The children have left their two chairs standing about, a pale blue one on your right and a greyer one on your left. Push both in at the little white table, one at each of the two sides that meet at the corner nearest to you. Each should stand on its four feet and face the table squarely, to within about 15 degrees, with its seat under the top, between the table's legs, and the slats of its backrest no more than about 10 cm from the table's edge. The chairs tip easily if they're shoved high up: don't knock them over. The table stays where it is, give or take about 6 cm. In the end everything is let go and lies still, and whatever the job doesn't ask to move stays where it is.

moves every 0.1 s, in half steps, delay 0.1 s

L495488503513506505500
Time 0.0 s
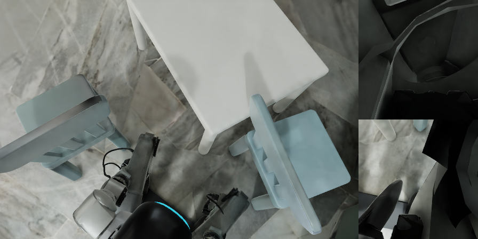C572 R541788252524587544592495461078e520706218 L457794291515593533584506446078e449706258

L490476507527510510500
L492450523550520516500
L495434538564526518500
L496424539573530520500
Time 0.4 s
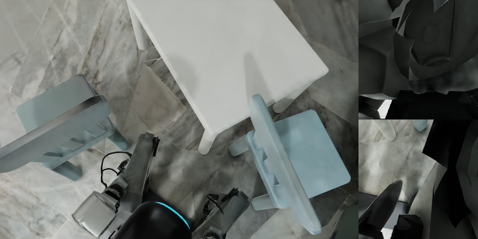C572 R541788252524587544592495461078e520706218 L451789292509585552577527442078e443707249

L496422537574530519500
L489414522571522511500
L482408510567516502500
L472392495562504481500
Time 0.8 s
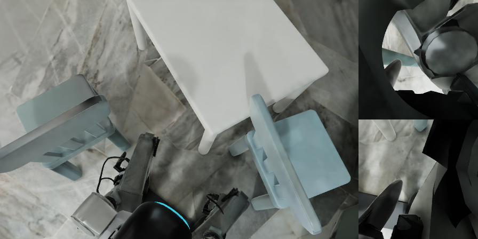C572 R541788252524587544592495461078e520706218 L448775297512557581565557450078e438705241

L468376489559496466500
L462364480553488450500
L461354483552482442500
L455358502543470440500
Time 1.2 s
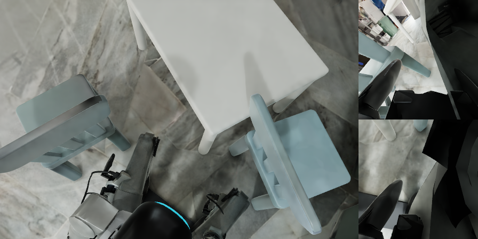C572 R541788252524587544592495461078e520706218 L443754293518525595581551471078e431700233

L449366514535462441500
L449378536520452442500
L448388551513446442500
L456408555505448448500
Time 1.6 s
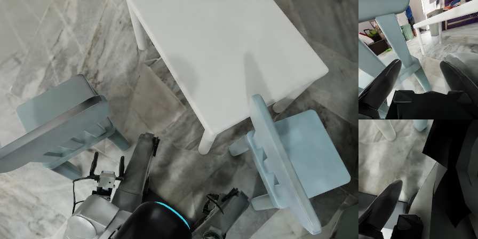C572 R541788252524587544592495461078e520706218 L435733298497507600597523501078e429696225

L461424549499454454500
L469446532497466468500
L475464520498476480500
L481480508499488491500
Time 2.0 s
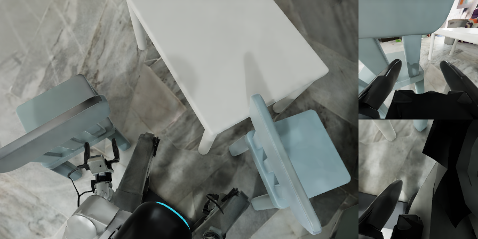C572 R541788252524587544592495461078e520706218 L432724305478511597598501522078e428694223

L487488502500494497500
L490492500
L490494500
L490494500
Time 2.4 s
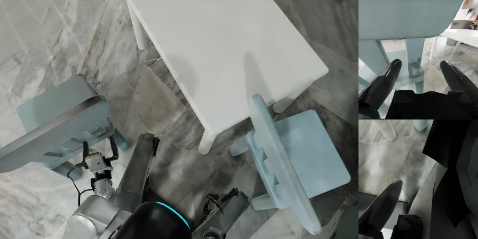C572 R541788252524587544592495461078e520706218 L431723305476512596597499524078e428694223

L490494500
L494494499
L497494500
L497498500
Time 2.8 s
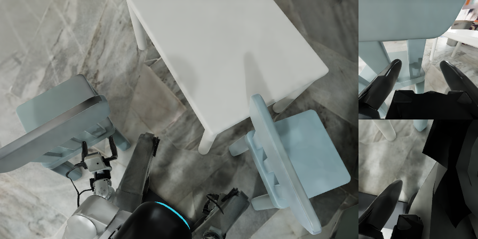C572 R541788252524587544592495461078e520706218 L430722305476511596597499525078e428694223

hold
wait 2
L488504521497486500500
L474510543495472496500
L462516561490460497500
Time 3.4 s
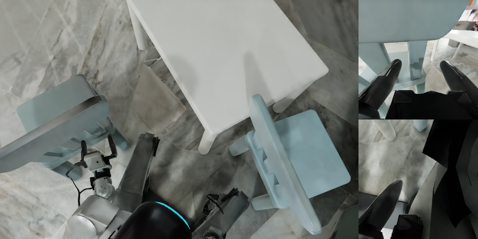C572 R541788252524587544592495461078e520706218 L429723309469511594595498532078e430696226

L454518564489454498500
L460518548488462501500
L467516530491472501500
L480510514494486502460
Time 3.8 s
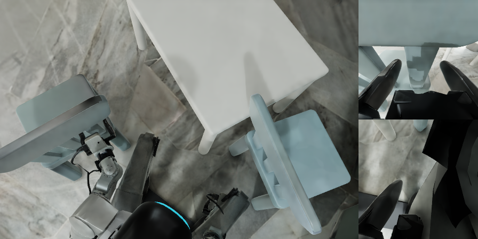C572 R541788252524587544592495461078e520706218 L423725317449517584585499552078e433702236

L492506506497494502460
L498500504498498501460
L498500501500498500460
L498500501500498500460
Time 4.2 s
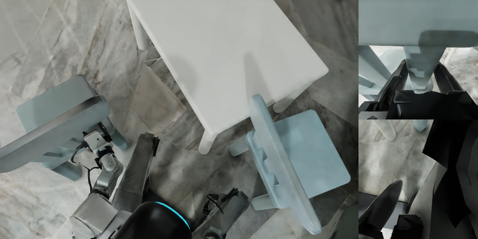C572 R541788252524587544592495461078e520706218 L422726318447517583584499554047e434703237

L497500500500498500460
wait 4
L490500497500504500490
L482500495500508500490
L463498492500520500490
L448498488500528500490
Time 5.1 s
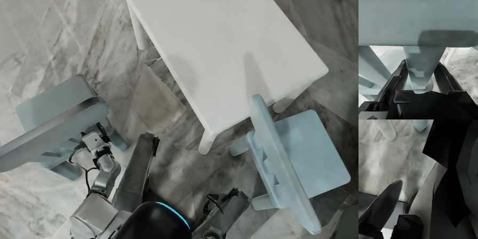C572 R541788252524587544592495461078e520706218 L419726318450517585586500550047e431701236

L435498492500534500490
L432500497502536499490
L430500505502538499490
L429500511500536497490
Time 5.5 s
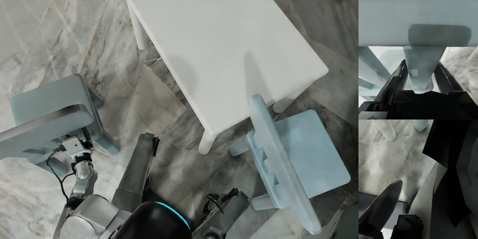C572 R541788252524587544592495461078e520706218 L406726316467517593594500533047e423695233

L432500518499536498490
L432500521500534497490
L435500526500532497490
L436500528499530498490
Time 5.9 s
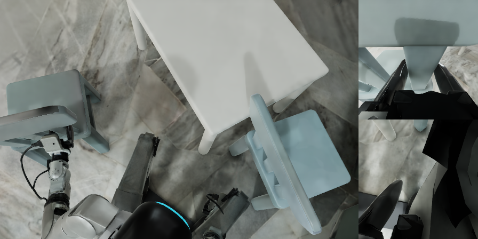C572 R541788252524587544592495461078e520706218 L394726321486517598599500514047e418692240

L454502518499524498490
L467502509499516498490
L483500500499508498490
L493500497
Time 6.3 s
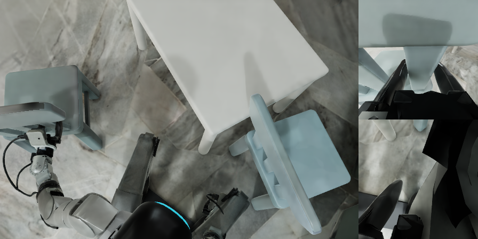C572 R541788252524587544592495461078e520706218 L388726325497517598600499504048e417692250

hold
hold
hold
hold
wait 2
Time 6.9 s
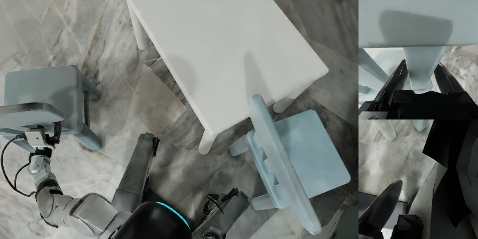C572 R541788252524587544592495461078e520706218 L387726324497518598600499503048e417692250

hold
hold
hold
L500500500502500499514
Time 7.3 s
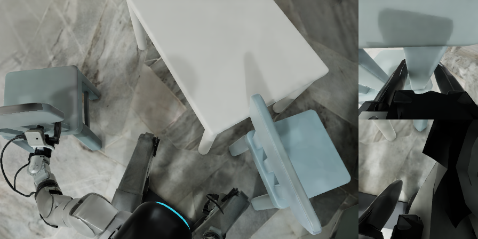C572 R541788252524587544592495461078e520706218 L387726324498518598600499503048e417692250

L500500500502500499513
L500500500501500502511
hold
hold
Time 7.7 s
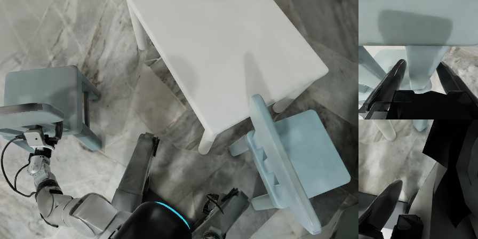C572 R541788252524587544592495461078e520706218 L387726324497517598600497503060e417692251

hold
hold
L504496471500500500518
L506492439500500500518
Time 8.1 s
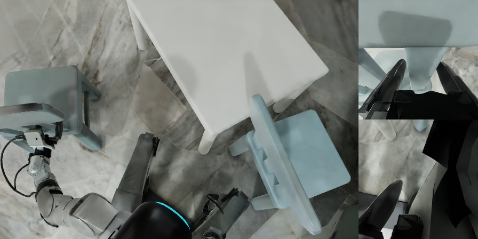C572 R541788252524587544592495461078e520706218 L387726322497518598600499503069e417692247

L541492437503492500509
L575492454509482499500
L595484482517470503500
L590468503525460507500
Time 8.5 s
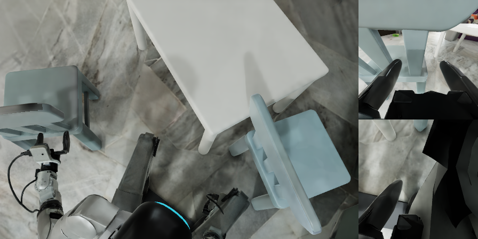C572 R541788252524587544592495461078e520706218 L395727311485516598599498516078e420693234

L562446515533452516500
L539428517538446522500
L523418516542442525500
L521418512542440525500
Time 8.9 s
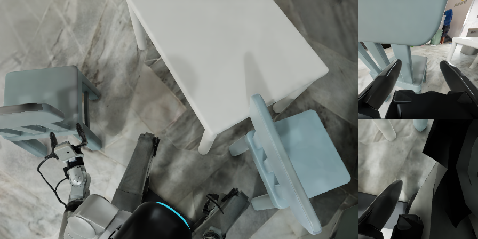C572 R541788252524587544592495461078e520706218 L404717315453493588588501547078e430700233

L517418510540438526500
L516422508538438527500
L517432503530438518500
L520434501525438512500
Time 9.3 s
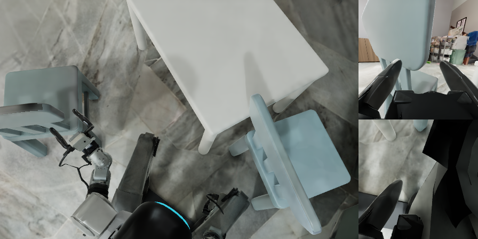C572 R541788252524587544592495461078e520706218 L406703317426467559564495577078e441706245

L528438495511438492500
L533446491502438474500
L532452487497446465500
L531456488496452466500
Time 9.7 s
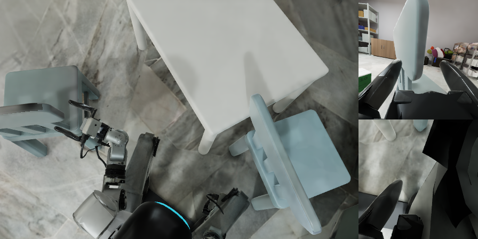C572 R541788252524587544592495461078e520706218 L411693316406475525530484594078e453706258

L525470490494468477500e567478546
L521478495495480486500e556480531
L513484498499492496500
L511484502
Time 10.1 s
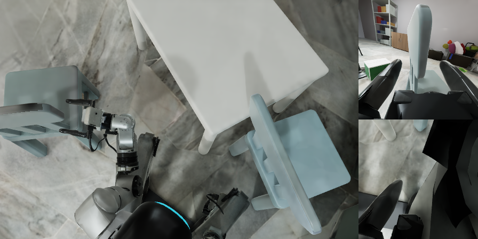C572 R541788252524587544592495461078e520706218 L413690313401488508509485598078e462704265

L513488505
L516488508
L516488508
L516490508
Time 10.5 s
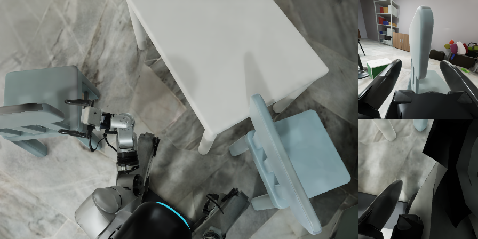C572 R541788252524587544592495461078e520706218 L413690313401487507509485599078e463703265

L513490508
L509494506
L505496504
hold
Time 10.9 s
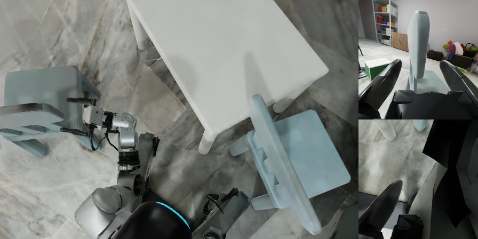C572 R541788252524587544592495461078e520706218 L414689314401487509511484598078e463703266

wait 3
L494496502499490491500
L488490501500482483500
L476492500498476477500
L467498499497476475500e522462548
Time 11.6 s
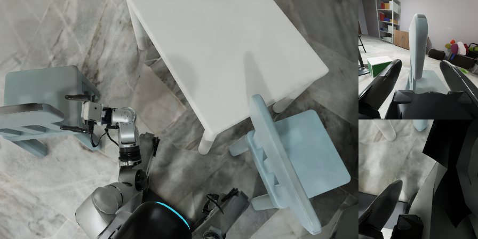C572 R541788252524587544592495461078e520706218 L413687315400495501502482598078e465700271

L450504498496480481500e510470539
L435508494495486489500
L425508494495490493500
L430510501496494491500
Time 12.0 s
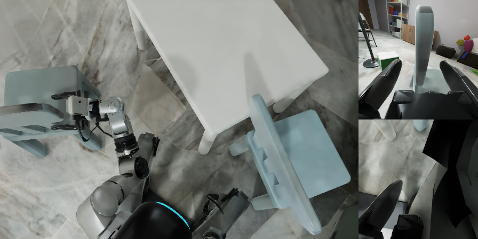C572 R541788252524587544592495461078e520706218 L404687314400504491491483598078e465696277

L445510502497496492500
L462510502498496494500
L481508501499498496460e499492508
L491504501500500497460e503494505
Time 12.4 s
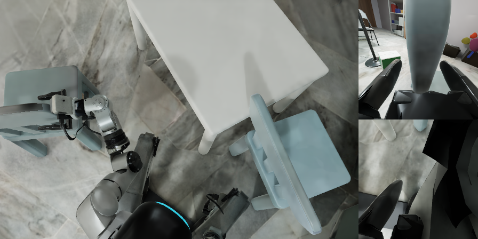C572 R541788252524587544592495461078e520706218 L397688314401508489488485598063e461695279

L497500500500500500460
L497498500501500502460
L498498501501500502470
L498498504501502502477
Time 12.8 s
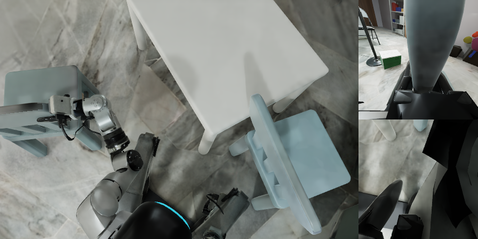C572 R541788252524587544592495461078e520706218 L396688313401508488487485598024e461694280

L498498504501502502477
L498498504500502500477
L498498504
L500498503
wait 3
L503498505500506500490
L506498508500510500490
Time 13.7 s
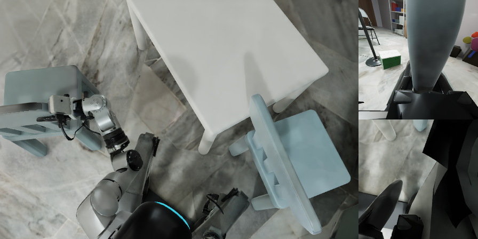C572 R541788252524587544592495461078e520706218 L396688314401508488487485598024e462695279

L516498516500520500490
L526498526501532502490
L535498536501542502490
L542498542501548502490
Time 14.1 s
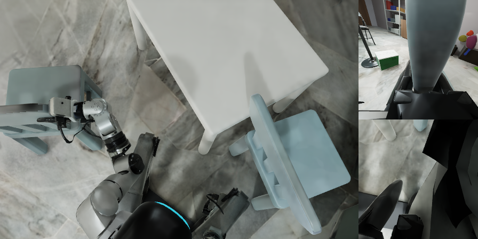C572 R541788252524587544592495461078e520706218 L397688315400508500499485599025e463697277

L546498541500548500490
L546498538502546499490
L549498534502544499490
L547500533502544499490
